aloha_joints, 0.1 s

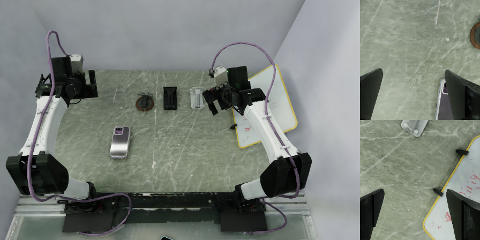R joints 14 82 78 -44 -5 -19, 362 -215 225, 63 24 -74, 50 -85 15, 86. L joints 4 83 81 -40 -2 0, 391 341 245, 74 8 -67, 10 -99 -1, 86. Camera -172 -12 954, 52 -4 -85, -1 -100 4
[0.062, 1.456, 1.408, -0.693, -0.033, 0.001, 0.99, 0.238, 1.438, 1.368, -0.762, -0.083, -0.327, 0.99]

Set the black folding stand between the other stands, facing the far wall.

[0.063, 1.457, 1.409, -0.680, -0.036, -0.001, 1.00, 0.238, 1.438, 1.368, -0.762, -0.083, -0.327, 1.00]
